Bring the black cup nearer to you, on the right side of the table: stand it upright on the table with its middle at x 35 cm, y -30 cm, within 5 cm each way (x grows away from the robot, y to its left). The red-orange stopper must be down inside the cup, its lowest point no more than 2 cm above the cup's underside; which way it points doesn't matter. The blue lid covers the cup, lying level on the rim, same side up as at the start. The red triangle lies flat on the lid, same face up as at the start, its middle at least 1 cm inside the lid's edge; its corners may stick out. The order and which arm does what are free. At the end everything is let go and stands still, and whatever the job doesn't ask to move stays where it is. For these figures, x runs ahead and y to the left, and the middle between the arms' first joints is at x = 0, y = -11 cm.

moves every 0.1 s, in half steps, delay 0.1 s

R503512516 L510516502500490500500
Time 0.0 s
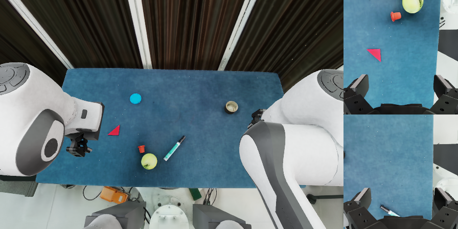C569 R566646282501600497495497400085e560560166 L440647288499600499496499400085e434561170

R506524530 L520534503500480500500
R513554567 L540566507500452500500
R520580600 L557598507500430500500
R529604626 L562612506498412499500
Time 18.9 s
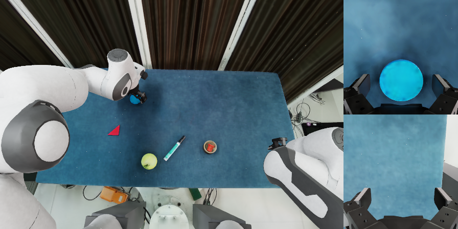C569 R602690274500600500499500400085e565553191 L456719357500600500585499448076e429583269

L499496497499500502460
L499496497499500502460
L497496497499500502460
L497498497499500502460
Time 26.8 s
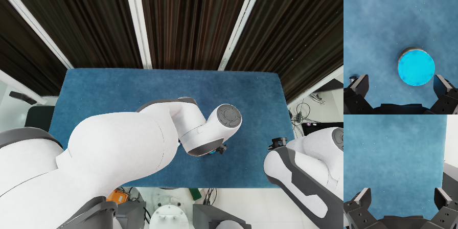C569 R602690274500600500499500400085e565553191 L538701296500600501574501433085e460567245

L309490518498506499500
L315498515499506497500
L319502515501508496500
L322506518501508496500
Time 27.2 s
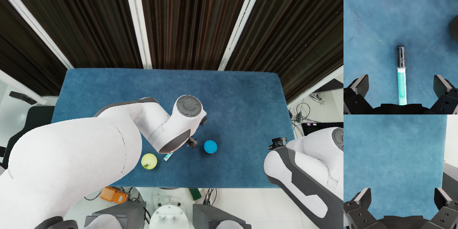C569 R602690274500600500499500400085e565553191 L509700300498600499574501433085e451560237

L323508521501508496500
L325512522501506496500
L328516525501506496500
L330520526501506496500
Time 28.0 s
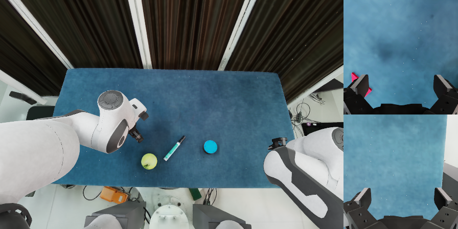C569 R602690274500600500499500400085e565553191 L455705307498600500572501430085e439557232

L394550526500506496500
L428554522500506496500
L449556521499508497500
L473554522499508497500
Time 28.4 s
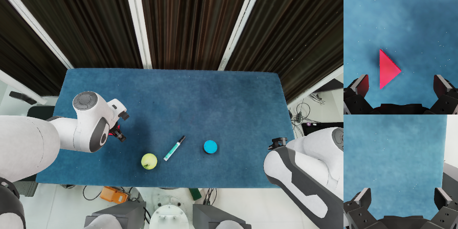C569 R602690274500600500499500400085e565553191 L438710308499600500572501431085e434559236

L487552523501508498500
L493546523501506498500
L497542520
L499532519
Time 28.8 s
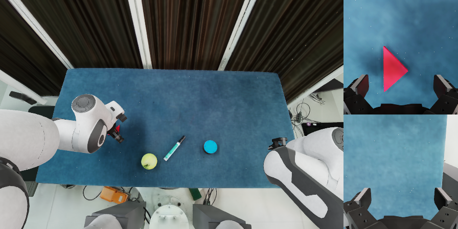C569 R602690274500600500499500400085e565553191 L436715309499600500571500430085e432561241

L501524520
L501518520
L501516520
L500514517
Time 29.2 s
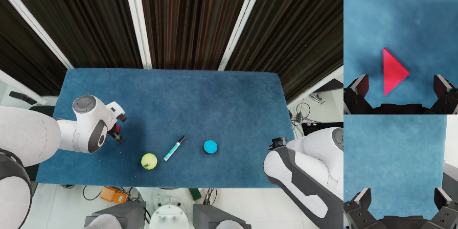C569 R602690274500600500499500400085e565553191 L436717309499600500571500429085e431562244

L500512511
L500508504
hold
hold
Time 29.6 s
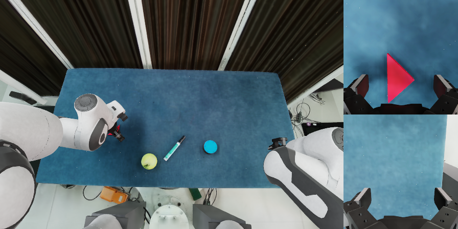C569 R602690274500600500499500400085e565553191 L436719311500600500570500429085e431564246

L501496498
L501494498
L499494497
L499494497
L499494497
L499494497
L499494497
L499494497
L499496497
L500496496
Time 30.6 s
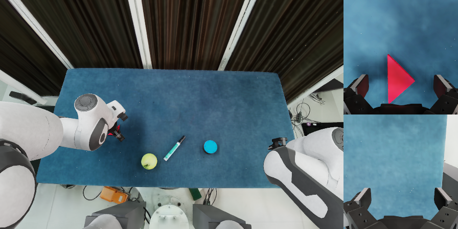C569 R602690274500600500499500400085e565553191 L436718312500600500570500429085e431564247

L500498496
L500500494
L500500494
L500500496
hold
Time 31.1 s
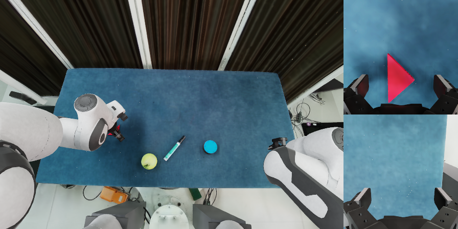C569 R602690274500600500499500400085e565553191 L436718311500600500570500429085e431563246

hold
hold
hold
L500500500498500499460
L500500500498500499460
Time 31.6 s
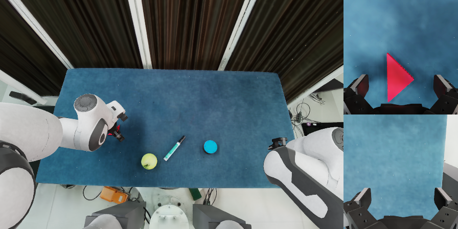C569 R602690274500600500499500400085e565553191 L436718311500600500570500429083e431563246

L500500500498500499460
L499500502500500500460
L499500502500500500460
L499500502500500500460
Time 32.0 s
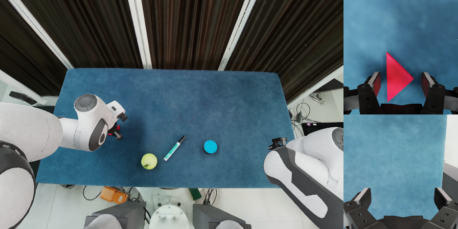C569 R602690274500600500499500400085e565553191 L436718311500600500570500429049e431563246

L499500502500500500460
L499500502500500500464
L500502500500500500466
L500502500501500498466
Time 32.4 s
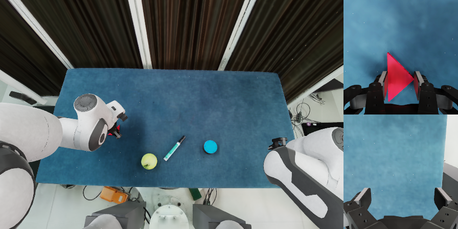C569 R602690274500600500499500400085e565553191 L436718311499600500570500429034e431563246

L502482501501500498466
L502464501
L539442493500502500490
L573428487500506500490
L621426475500510500490
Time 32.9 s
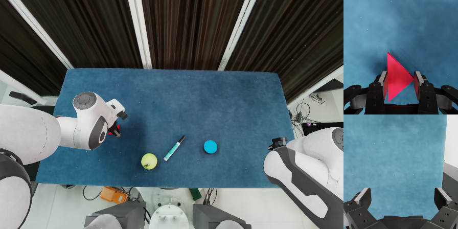C569 R602690274500600500499500400085e565553191 L437714311500600499571500429034e432562242

L654430466500510500490
L672440458500510500490
L677448456502510501490
L675458457502512501490
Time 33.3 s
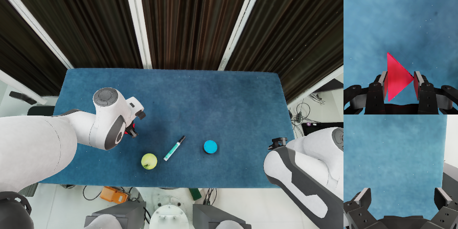C569 R602690274500600500499500400085e565553191 L459705308500600499566499425034e439558233

L669464459500512500490
L670470464501510498490
L672472469499510497490
L677476473499510497490
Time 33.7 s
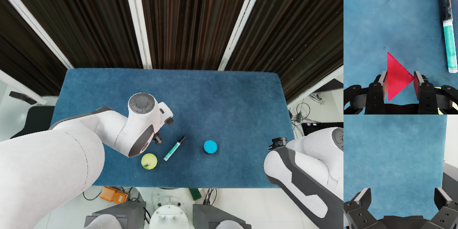C569 R602690274500600500499500400085e565553191 L485699302499600500560501420034e446556228

L681482474499510497490
L685492476498510499490
L686502478498512499490
L682512481496510499490
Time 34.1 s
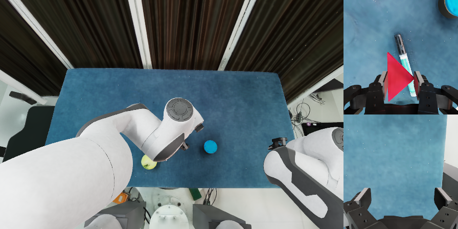C569 R602690274500600500499500400085e565553191 L511694296500600501555501417034e451557229

L682520483496510499490
L658530489496506499490
L638538492496504500490
L603546498
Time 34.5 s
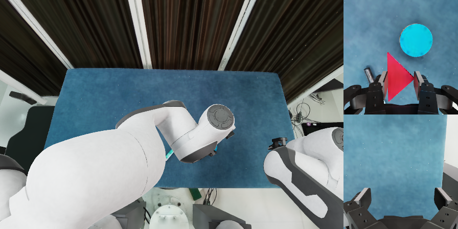C569 R602690274500600500499500400085e565553191 L538694291500600501551501414034e458562237

L577552506
L547556511
L527554512
L517548513
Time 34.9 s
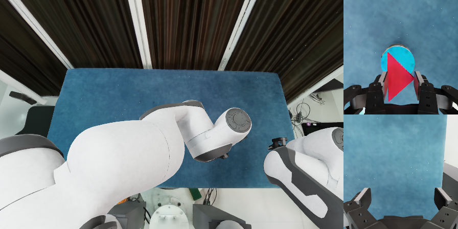C569 R602690274500600500499500400085e565553191 L545698290500600500550500414034e462566243

L515540512
L517530511
L518522509
L519518507
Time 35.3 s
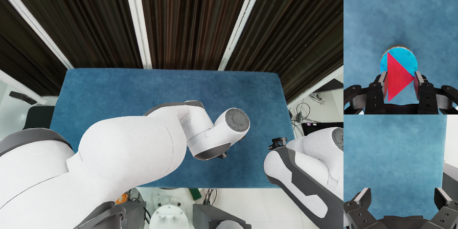C569 R602690274500600500499500400085e565553191 L545702290498600498551499414034e464568245

L519516507
L518516509
L518516509
L515516506
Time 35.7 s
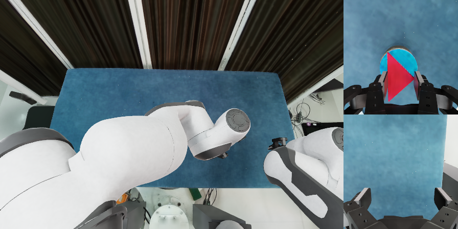C569 R602690274500600500499500400085e565553191 L545702291499600499551500414034e464569246

L511512504
L506508502
hold
hold
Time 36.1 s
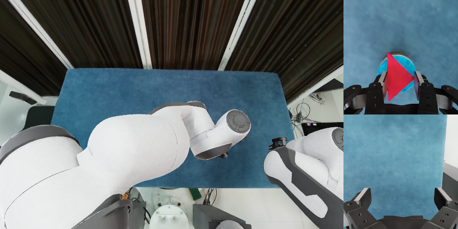C569 R602690274500600500499500400085e565553191 L547705291500600499551500414034e466570247

L499494502
L498494499
L498496499
L497496497
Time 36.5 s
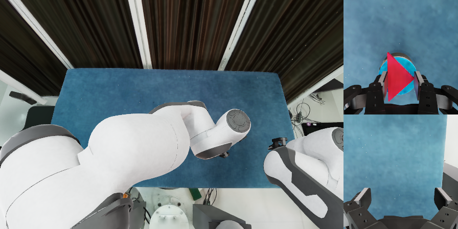C569 R602690274500600500499500400085e565553191 L548704292500600500551500414034e466570247

L497496497
L497496497
L497496497
L496496499
L496496499
L496496499
L496496499
L496498499
L495498496
L495500496
L495500496
L497500497
hold
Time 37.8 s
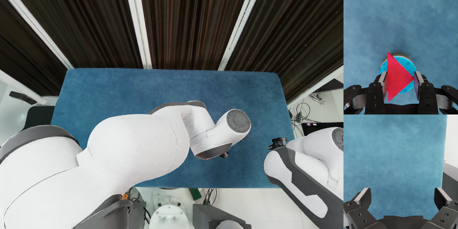C569 R602690274500600500499500400085e565553191 L547704292500600500551500414034e465570247

hold
hold
L500504500500500500540
L500506500500500500540
L500506500500500500540
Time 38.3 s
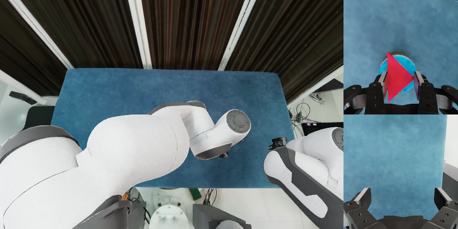C569 R602690274500600500499500400085e565553191 L547704291500600500550500414038e465570247

L500504500500500500540
L502492501500500500534
L501480503500500500525
L501450503500500500517
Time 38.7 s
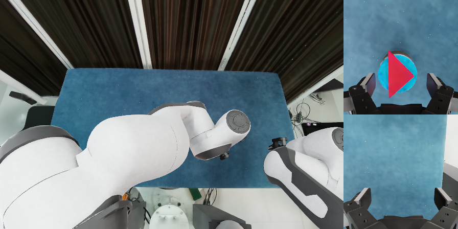C569 R602690274500600500499500400085e565553191 L547704291499600500550500414072e465570246

L502422501498500499509
L503394499
L502378501
L499384502
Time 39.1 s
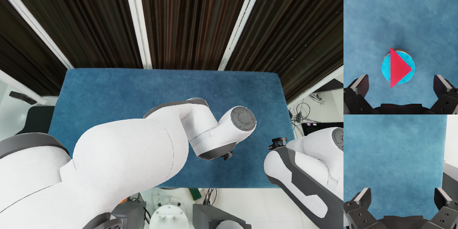C569 R602690274500600500499500400085e565553191 L547695291499600500552501414084e463566242

L499398502
L500436500
L503468499497504497500
L504492500494504498500
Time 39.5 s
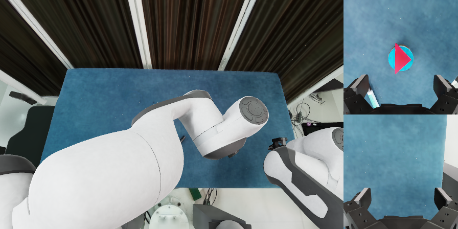C569 R602690274500600500499500400085e565553191 L547680292499600502552503414084e459561234

L505504498493504497500
L505506498493504497500
L507504498493504497500
L506504500494502498500
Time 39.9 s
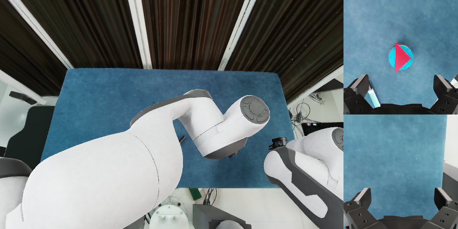C569 R602690274500600500499500400085e565553191 L546679291499600502551502414084e459561233

L506504500
L506504500
L507502503
L507500503
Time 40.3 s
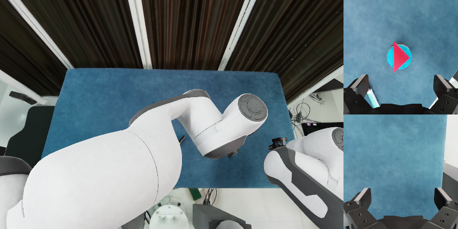C569 R602690274500600500499500400085e565553191 L546680291499600500550500414084e459561234

L505498504
hold
hold
hold
